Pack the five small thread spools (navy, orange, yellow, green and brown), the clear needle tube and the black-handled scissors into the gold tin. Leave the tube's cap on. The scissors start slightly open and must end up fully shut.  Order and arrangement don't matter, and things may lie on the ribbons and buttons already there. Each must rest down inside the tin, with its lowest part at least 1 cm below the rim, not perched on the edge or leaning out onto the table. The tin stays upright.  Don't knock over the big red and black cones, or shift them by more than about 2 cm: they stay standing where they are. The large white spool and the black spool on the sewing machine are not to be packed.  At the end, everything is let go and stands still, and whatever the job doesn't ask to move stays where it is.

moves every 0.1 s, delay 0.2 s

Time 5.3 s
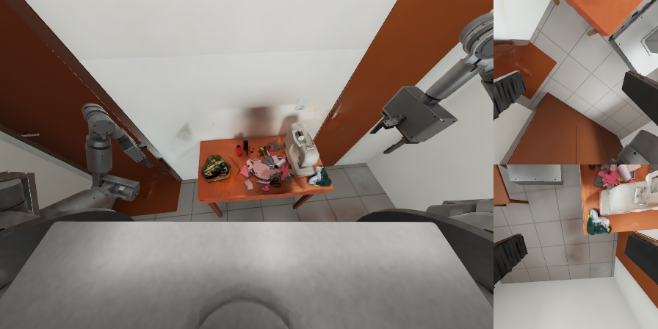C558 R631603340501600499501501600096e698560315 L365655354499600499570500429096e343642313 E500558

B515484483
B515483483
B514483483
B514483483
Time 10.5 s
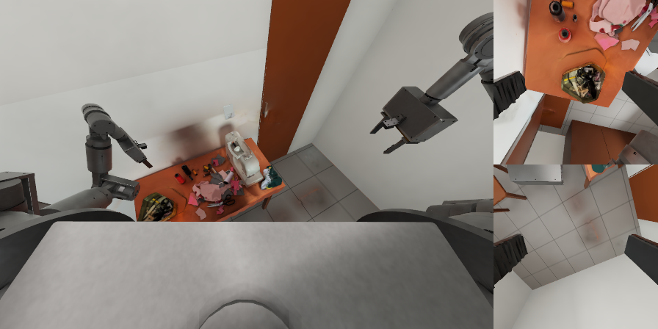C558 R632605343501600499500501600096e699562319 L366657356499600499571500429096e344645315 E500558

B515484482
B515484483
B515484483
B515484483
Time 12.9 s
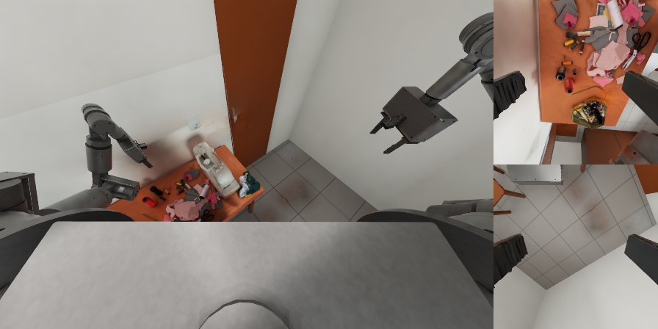C558 R633606341501600499500501600096e700563318 L366659353499600499571500429096e345646311 E500558

B505495494
hold
hold
hold
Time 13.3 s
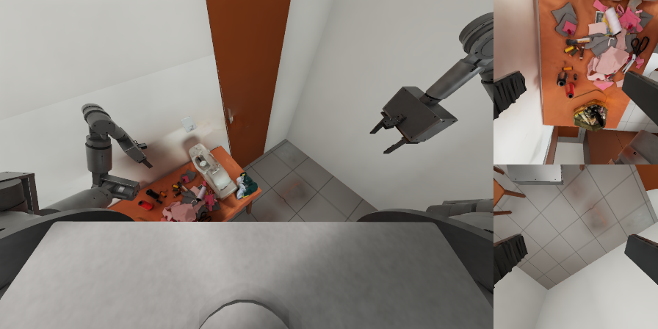C558 R632607342501600499499501600096e700564319 L366659352499600499571500430096e344646310 E500558

hold
hold
L509511493500500500460
L517522486500501500460
L526535477500502500465
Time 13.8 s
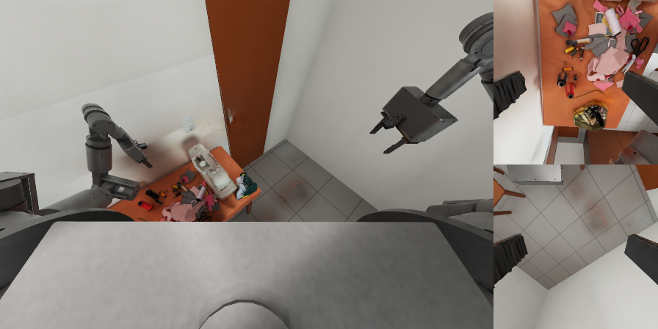C558 R632607342501600499499501600096e699564319 L367661351499600499572500430073e344648307 E500558

L532544472500502500478e496519462
L533547470499502500491e496517461
L532546469499502501500
L534546469500502500500
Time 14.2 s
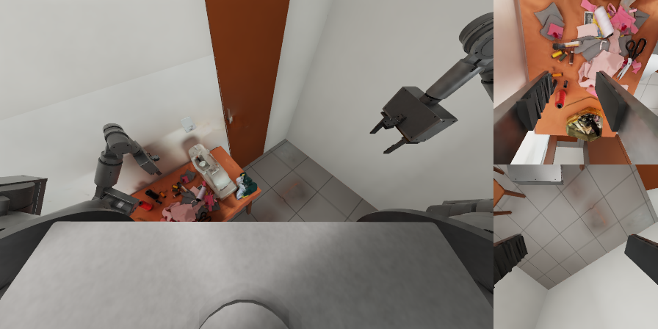C558 R632607342501600499499501600096e699564319 L380678341500600500570500428040e345656294 E500558

L534546469500502500500
L533546469499502500500
L534546469499503500500
L534546469e517512462
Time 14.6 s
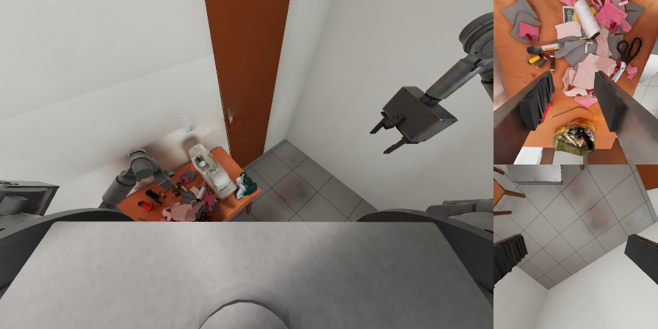C558 R632607342501600499499501600096e699564319 L395698328500600500568500427039e348662278 E500558

L533546469499502500500e519511462
L534546468
L534546469500502500500
L534546469500503500500
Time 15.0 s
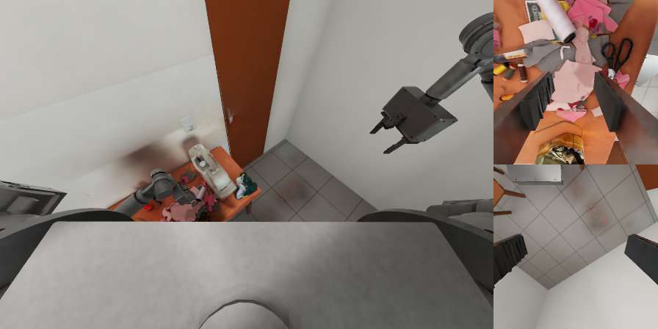C558 R632607342501600499499501600096e699564319 L409718316500600500566500425039e354666264 E500558

L533545469
L530540473500502500500
L526535476
L519525482
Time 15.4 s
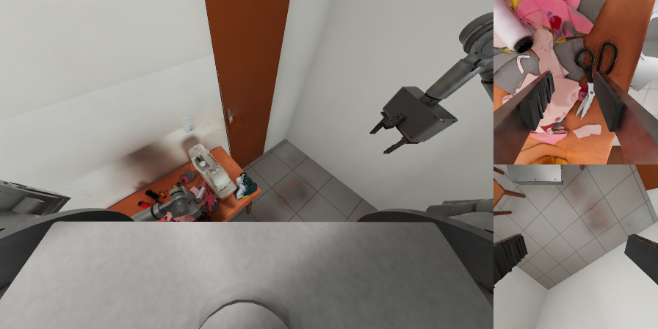C558 R632607342501600499499501600096e699564319 L424737305500600501563500422039e360668255 E500558

L513517488
L506508494
L501501498
hold
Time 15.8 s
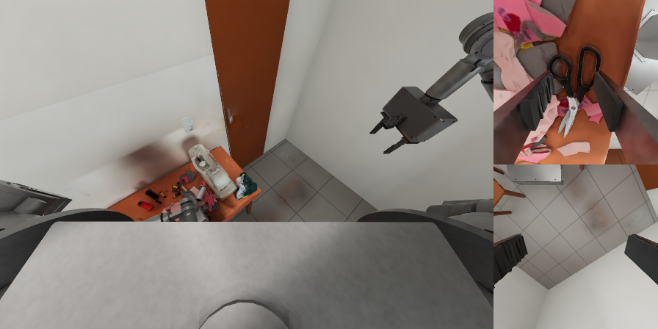C558 R632607342501600499499501600096e699564319 L429745299500600500563500422039e364668252 E500558

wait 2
L498511500500501500500
L497522500499502500500
L496526500
L498526501
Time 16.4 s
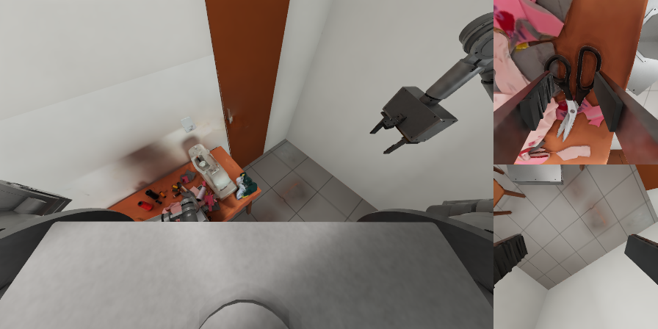C558 R632607342501600499499501600096e699564319 L429750299500600500562500421039e364668252 E500558

L499520500
L500514500
L500510500
L500508500
